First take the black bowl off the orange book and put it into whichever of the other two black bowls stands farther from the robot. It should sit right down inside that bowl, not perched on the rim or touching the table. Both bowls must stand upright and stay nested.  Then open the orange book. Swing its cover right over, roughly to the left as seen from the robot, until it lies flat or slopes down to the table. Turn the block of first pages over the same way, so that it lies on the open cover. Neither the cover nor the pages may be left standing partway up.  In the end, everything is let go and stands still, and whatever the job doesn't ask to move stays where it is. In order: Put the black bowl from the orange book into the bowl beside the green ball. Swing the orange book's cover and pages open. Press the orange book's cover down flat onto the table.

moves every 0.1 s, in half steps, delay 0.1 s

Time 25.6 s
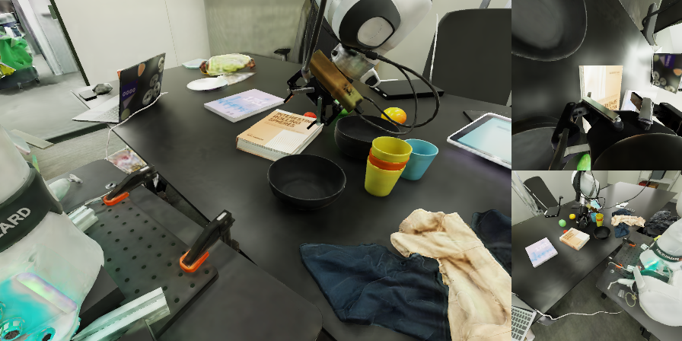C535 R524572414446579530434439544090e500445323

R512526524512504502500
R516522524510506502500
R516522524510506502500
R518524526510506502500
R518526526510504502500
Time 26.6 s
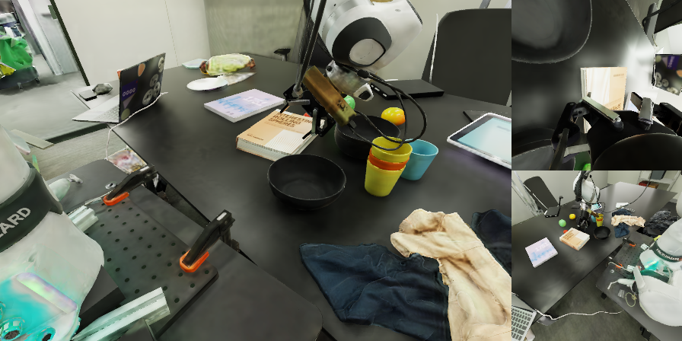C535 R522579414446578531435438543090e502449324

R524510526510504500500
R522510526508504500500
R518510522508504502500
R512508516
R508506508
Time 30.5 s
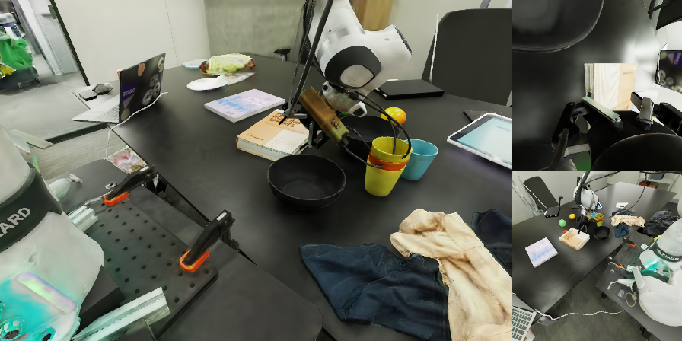C535 R522589418445577534436436543090e504457327

R490474516
R484458510
R474436504
R466420501
R452400501
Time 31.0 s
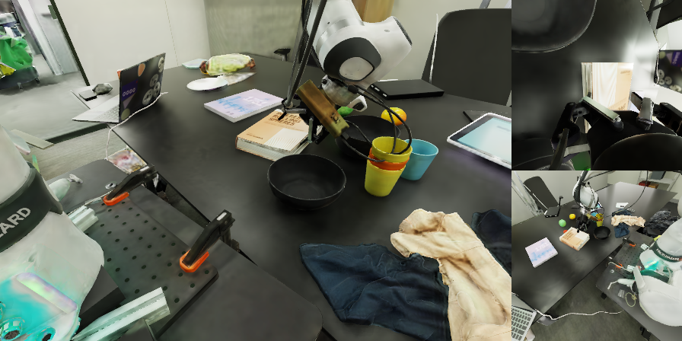C535 R521585418446577534436436543090e502453327

R442388501
R430382505
R420382507
R414390513
R412400517
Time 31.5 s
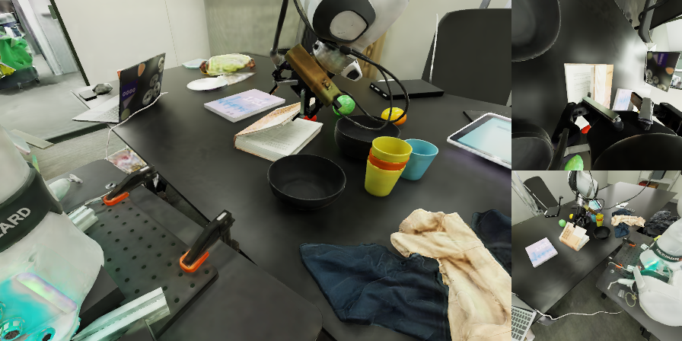C535 R514566420447577536435436542090e495438324

R412424523498492488500
R416444529498482474500
R429464533497474464500
R441478533497468456500
R455488533495466454500
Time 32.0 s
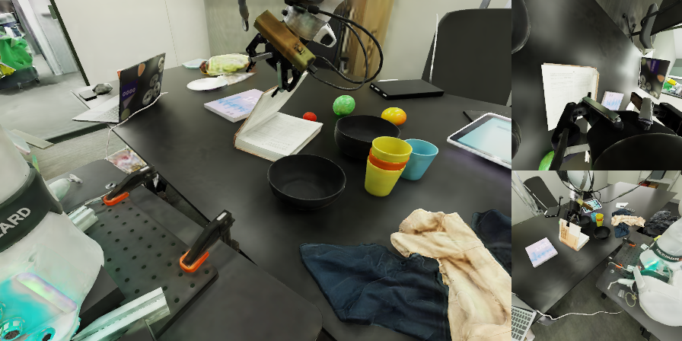C535 R499553425452582531426443536090e483427325

R467494533495464454500
R477498532493462454500
R485502534493462454500
R487504536491462456500
R489504538491460456500
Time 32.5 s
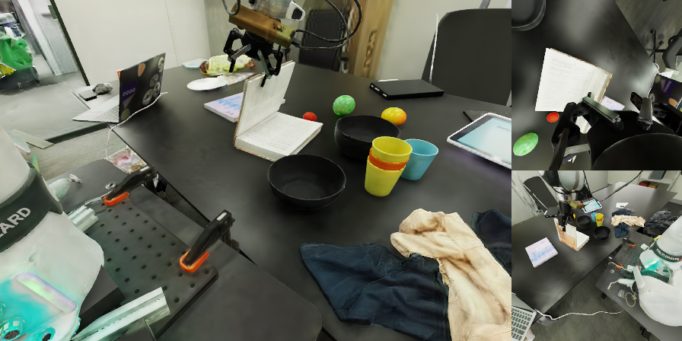C535 R491552430469593518408466518090e473423330

R491504542489460458500
R493504546489458460500
R493506546487458462500
R495508544485458464500
R497512544481458464500
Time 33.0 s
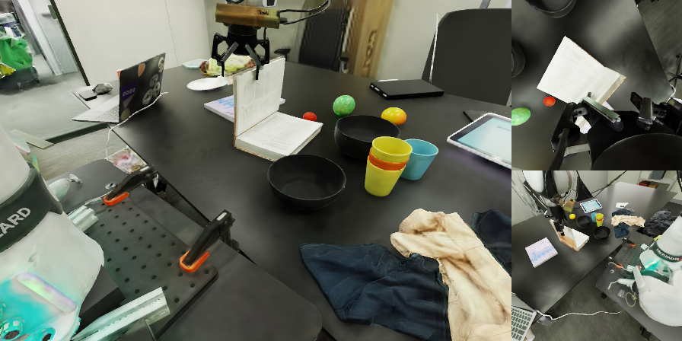C535 R487553434490599505401491494090e466423336

R497516546479458466500
R483528562484468468500
R467538577490478468500
R467540577494486474500
R463548581498492474500
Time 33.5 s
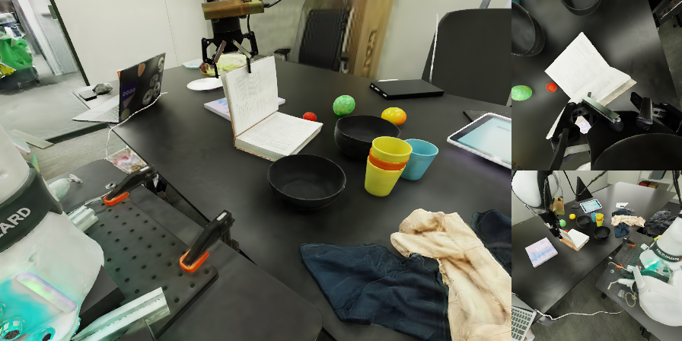C535 R482553440510599496404508474090e459425343

R465554583502498474500
R467556583504500476500
R467568583504500474500
R469578582506500474500
R473580578506500474500
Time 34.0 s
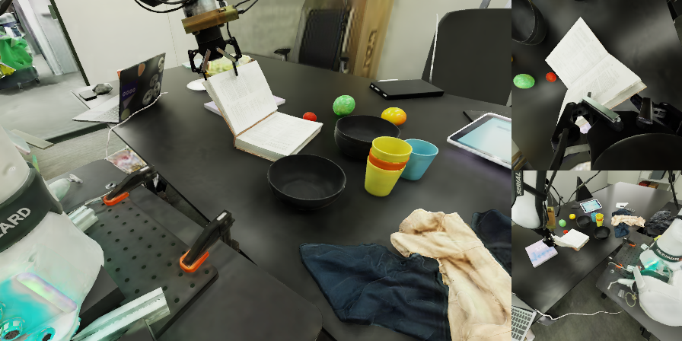C535 R473560450523597497406522474090e453432353

R475590570506502476500
R479600564506500476500
R487592554506500478500
R491600548508498480500
R495608542510496482500
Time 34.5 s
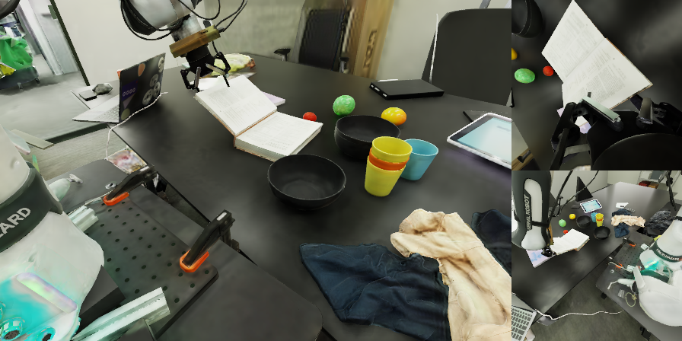C535 R466572458535594498409534477090e446442362

R501592536510496484500
R506596530508494488500
R512596526506494490500
R516592522506494492500
R520588520504494492500
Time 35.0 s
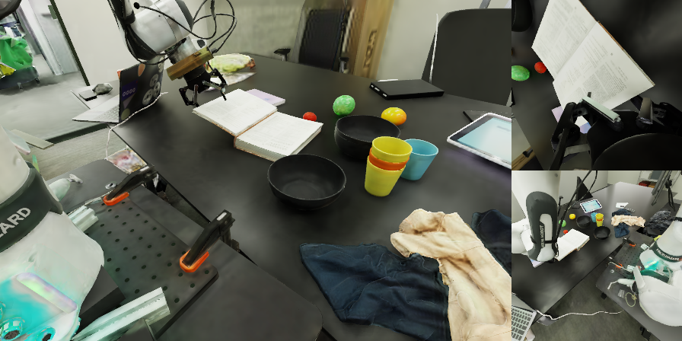C535 R463585461540592502411539478090e442451367

R508568526502494494500
R495550534502494494500
R485532538502494494500
R479522538502494494500
R479506532500496494500
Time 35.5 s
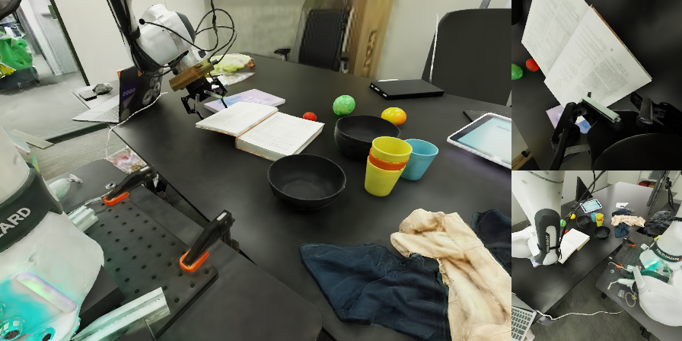C535 R463591463541591504411540478090e442457369

R480494524500496496500
R490470516498498502500
R496448504496500508500
R514430486496500514500
R530422470496498520500
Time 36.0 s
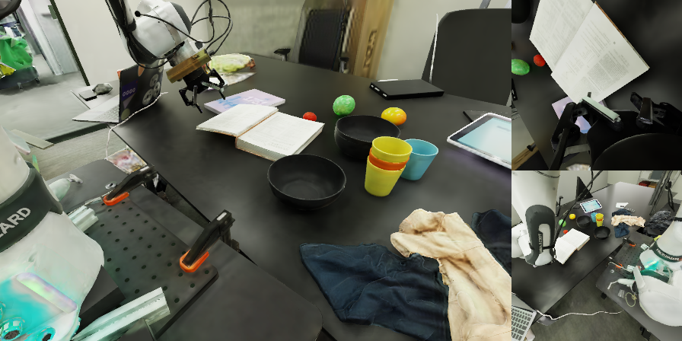C535 R462584467542591505411542479090e441455368

R545416449498498526500
R551414435498498528500
R545416435500496528500
R535422439502494528500
R519440450502494524500
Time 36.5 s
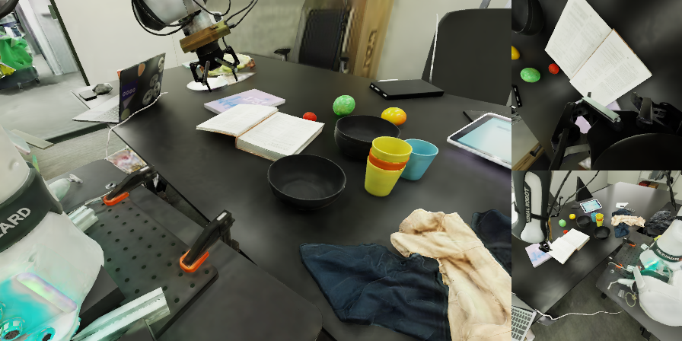C535 R474566461530595504407531482090e450440360

R507456460502494520500
R492482474502492514500
R482500488502492510500
R476512496500492508500
R478516502500492506500
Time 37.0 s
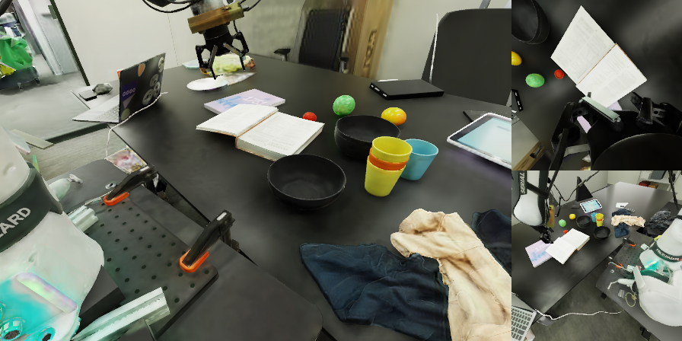C535 R479556455523597505404524483090e455431352

R480514504500494506500
R484514504502494506500
R488512506502494504500
R496510506
R500508506
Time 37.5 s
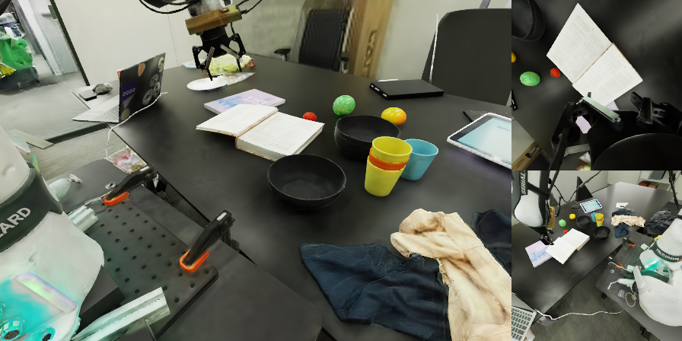C535 R476557455521598506404522480090e455431351

R500506506
R500506506
R500504504
R502502504
R504500504
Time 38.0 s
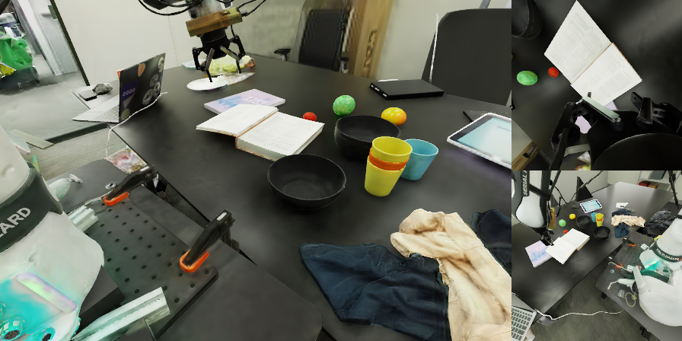C535 R476558455520598506404521480090e456432351

R504498504
R504498504
R504498504
R504498504
R504500502
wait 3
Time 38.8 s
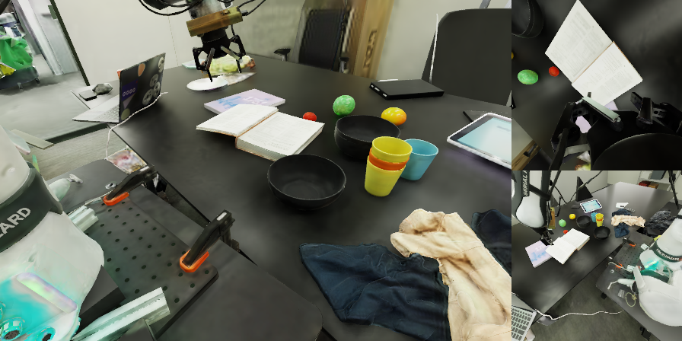C535 R476558456521598507405522479090e456432352

hold
hold
hold
hold
hold
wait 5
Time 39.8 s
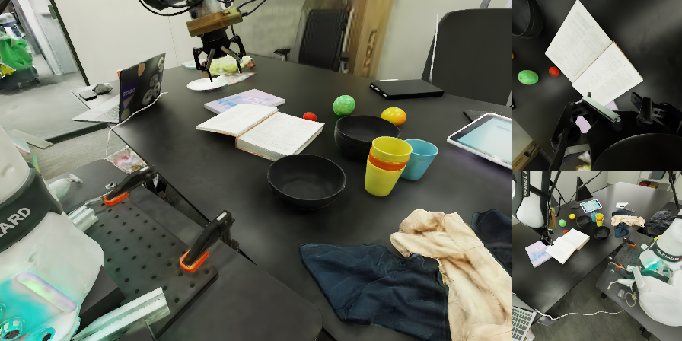C535 R476558456521598507405522480090e456432352

hold
hold
hold
hold
hold
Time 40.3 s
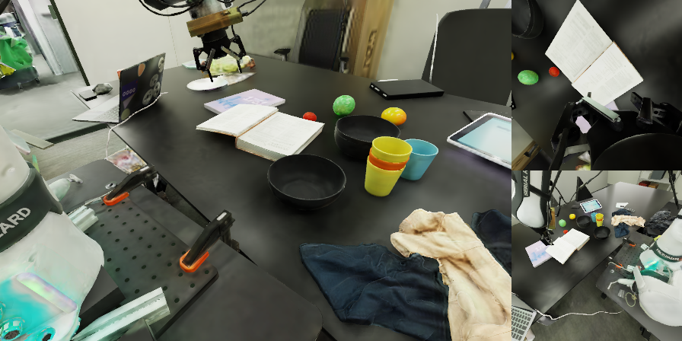C535 R476558456521598507405522480090e456432352

done
